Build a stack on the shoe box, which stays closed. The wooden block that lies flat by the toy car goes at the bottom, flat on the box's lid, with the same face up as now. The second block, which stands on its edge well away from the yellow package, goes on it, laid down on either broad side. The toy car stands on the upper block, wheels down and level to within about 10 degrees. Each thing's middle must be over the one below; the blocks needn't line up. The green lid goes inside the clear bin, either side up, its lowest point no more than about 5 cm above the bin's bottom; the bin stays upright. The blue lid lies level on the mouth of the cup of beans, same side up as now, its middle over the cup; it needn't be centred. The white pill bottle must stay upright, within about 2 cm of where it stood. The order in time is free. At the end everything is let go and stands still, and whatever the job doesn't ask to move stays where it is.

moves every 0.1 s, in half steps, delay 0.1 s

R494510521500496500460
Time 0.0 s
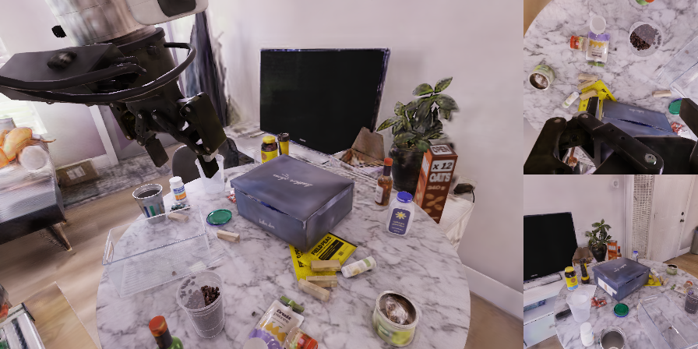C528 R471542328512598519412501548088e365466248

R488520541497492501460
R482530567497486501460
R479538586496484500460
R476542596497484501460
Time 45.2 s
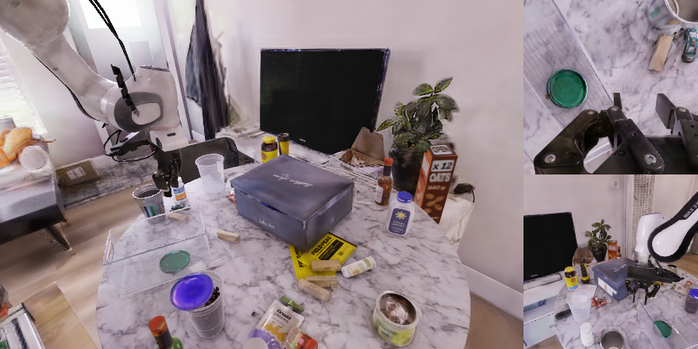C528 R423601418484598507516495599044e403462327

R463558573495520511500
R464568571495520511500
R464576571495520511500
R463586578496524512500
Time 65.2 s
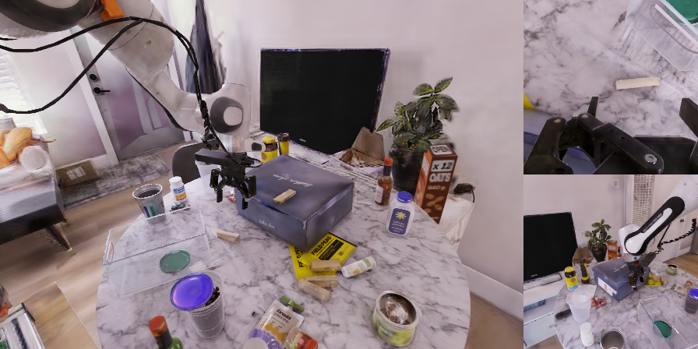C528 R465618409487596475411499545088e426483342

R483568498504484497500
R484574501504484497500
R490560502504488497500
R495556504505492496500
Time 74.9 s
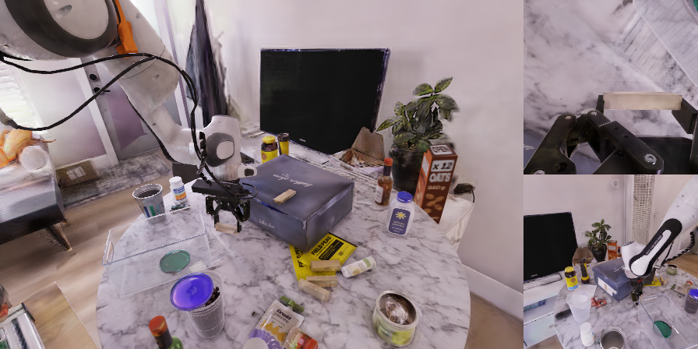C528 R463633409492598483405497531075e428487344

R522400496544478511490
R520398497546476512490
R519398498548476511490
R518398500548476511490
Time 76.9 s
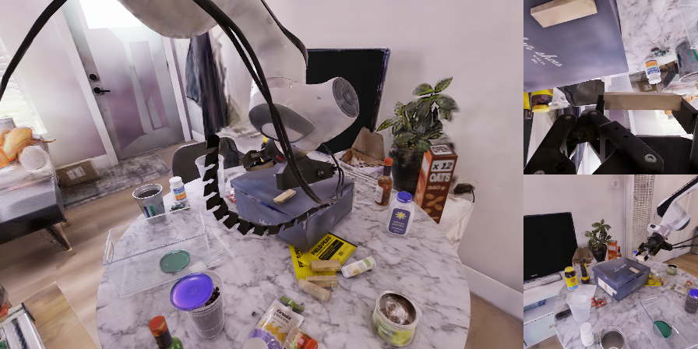C528 R492582410452560564415487448075e448475303

R570556547546482516490
R567558541546480515490
R555544533538484510490
R554552525535484511490
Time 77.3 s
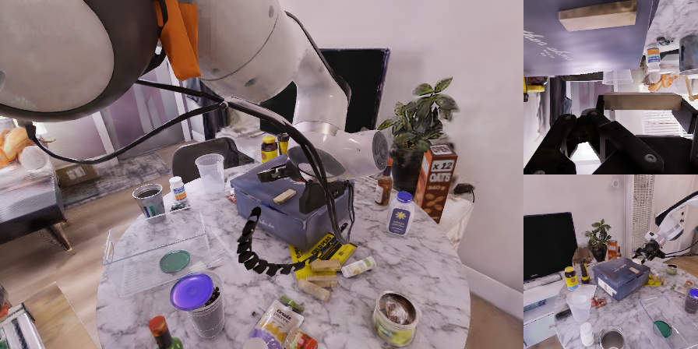C528 R499590414441541570422495437075e463494303

R548556520533484510490
R538544517525488508490
R533548519517492506490
R525548517512496504490
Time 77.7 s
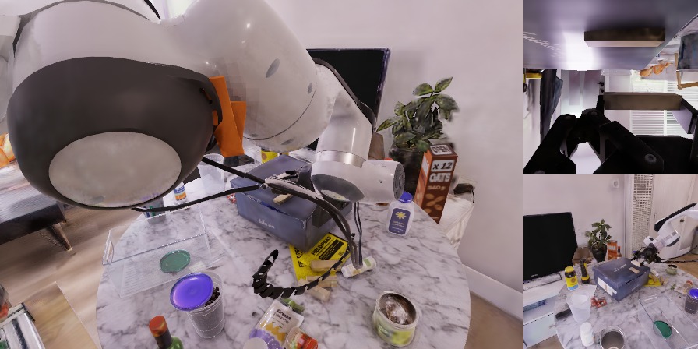C528 R503596415436531571426500433075e469508303

R520546517507496504490
R514542516505496503490
R512540513
R510540512
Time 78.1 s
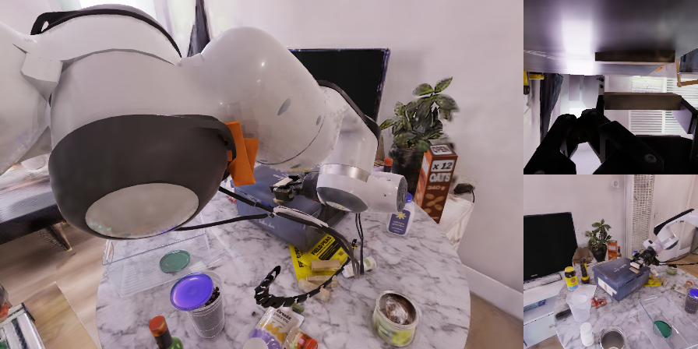C528 R505600416436530571426502433075e471513304

R507534508
R508534506
R506534505
R506532505
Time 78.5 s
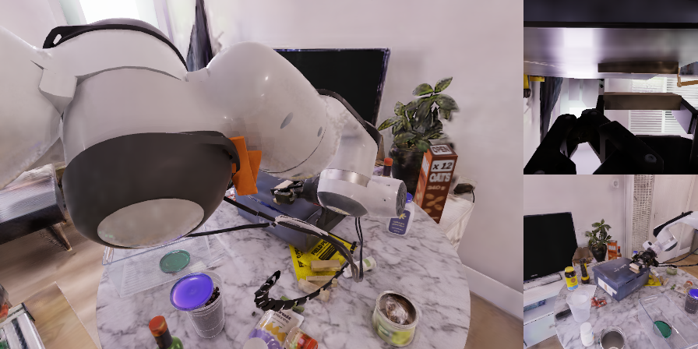C528 R505602416436529571426502433075e471516304

R504532505
R504530505
R504526505
R504524505
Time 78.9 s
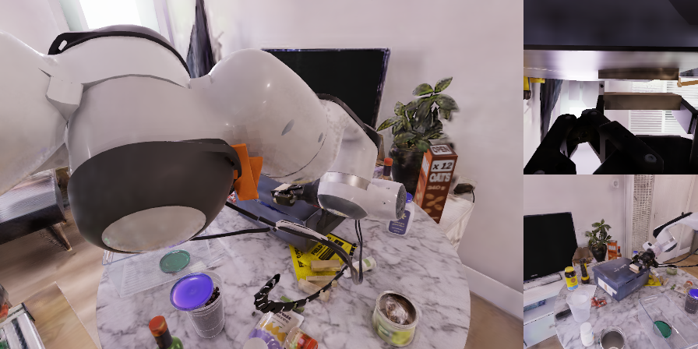C528 R505603416436529571426502433075e472518305

R504522505
R504522505
R507520504
R512514504
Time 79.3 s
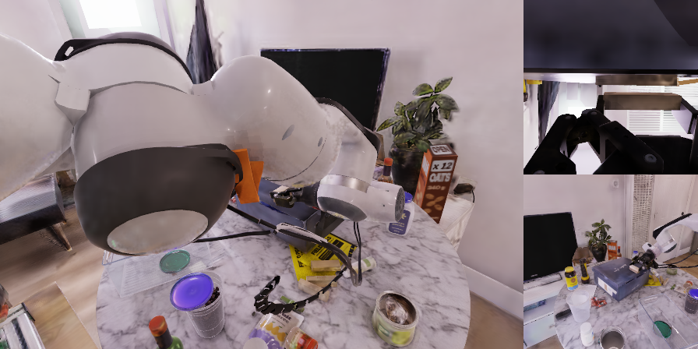C528 R504606417434528570427501431075e472519306

R516502504
R515494501
R512496499
R505496498
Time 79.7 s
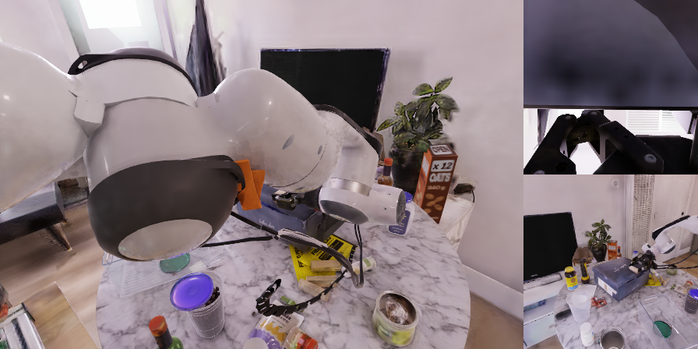C528 R506607417435528570427502432075e472522307

hold
R496498500
R496498500
R496498500
R496498498
R496498498
R496498498
R496498498
R496498498
R496498498
R496498498
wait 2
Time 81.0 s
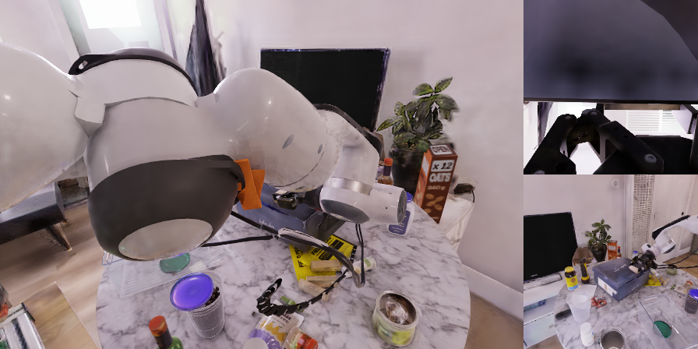C528 R506607417435528570427502431075e472522307

hold
R501496498
R501496498
R501496498498502499514
R501496498498502499513
R501498498498502499513
R503500499500502500505
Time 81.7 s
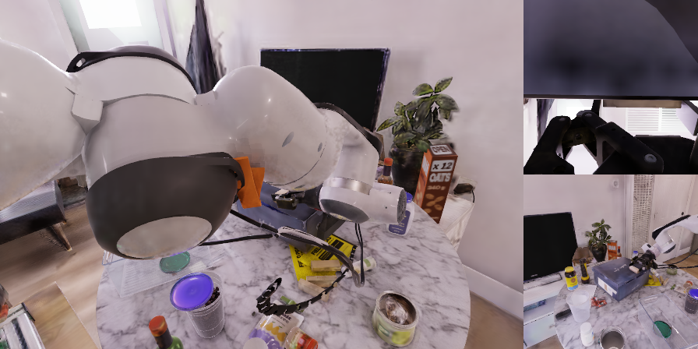C528 R505606417434528570427502431085e472521307

R504502502
R503504504
R503504504
R502502505
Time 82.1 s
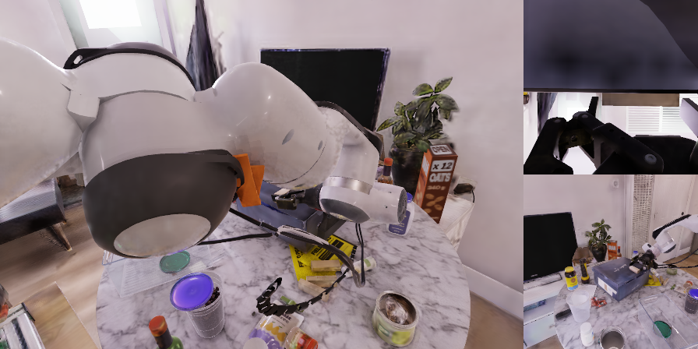C528 R505606416435529570427501432088e472520306

R502500505
R503500504
R503500504
R501482503
R499466502
R483446507499498497500
R466432510496496494500
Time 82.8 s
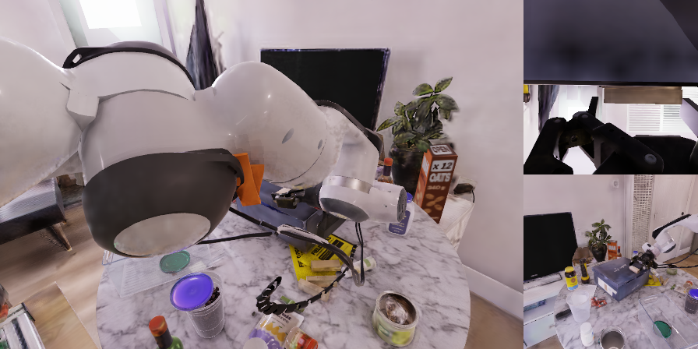C528 R506604417435528571427502432088e471518307

R440440517492490489460
R419454522489486486460
R405470524487484482460
R423486515488488485469
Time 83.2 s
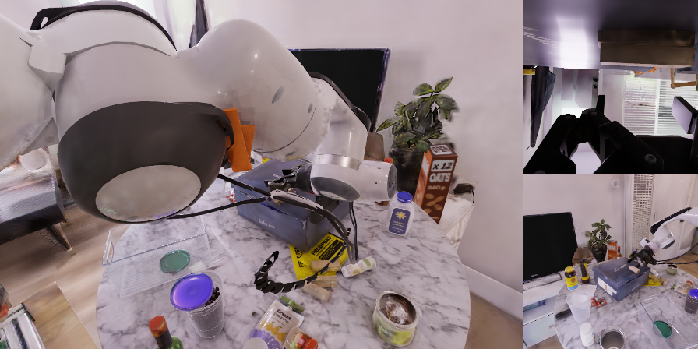C528 R497595422433532567430504429066e469510308

R421492514488486483478
R421494514489484481488
R413494516489482478500
R429496511490484479500
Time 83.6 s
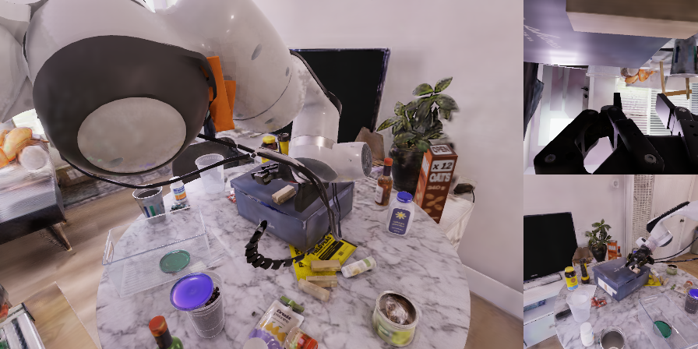C528 R486594426432539562434504425043e465502311

R426498514490482479500
R423500515489480477500
R415504517489480477500
R433504513490482479500
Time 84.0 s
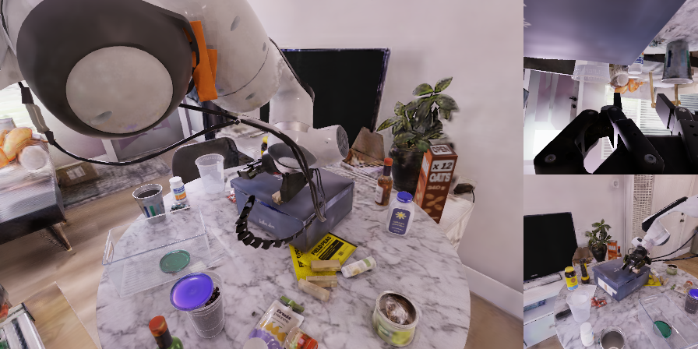C528 R475594431431546555440505420043e461496315

R429508516490482479500
R428510517489482478500
R420514520488482476500
R435512517489484481500
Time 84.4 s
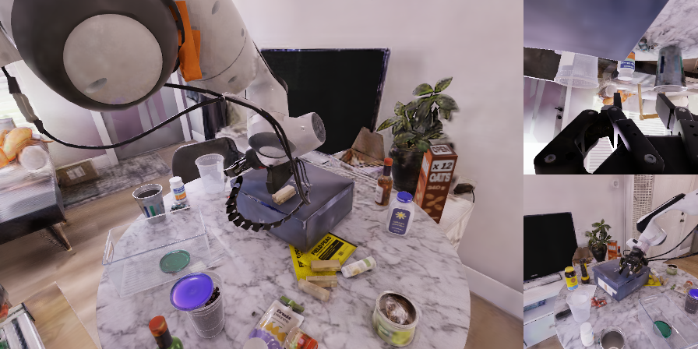C528 R464595435431553549446507416043e456492319

R433516517489484481500
R433520517489484478500
R427526521487482478500
R440522517489484481500
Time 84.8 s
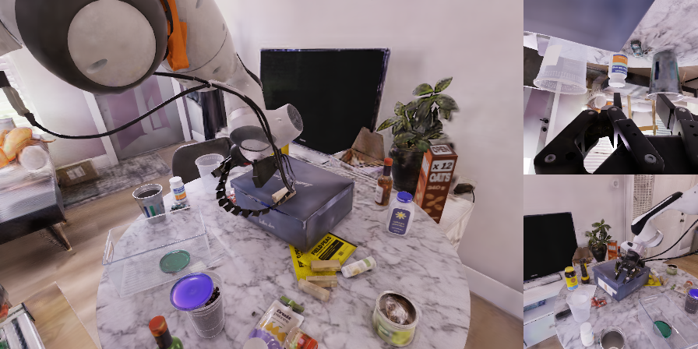C528 R453598439432560542453507412043e452490324

R439526518489484481500
R441532519489484478500
R436540519487482478500
R449532517489484481500
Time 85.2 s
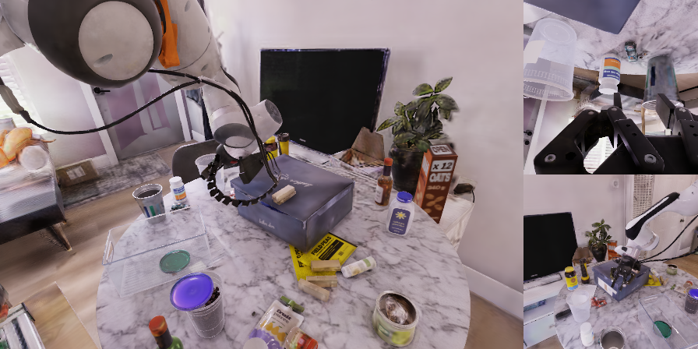C528 R442602442434567534459507409043e448490329

R447538520490484479500
R448544523490484479500
R443554525489482478500
R454546524491486482500
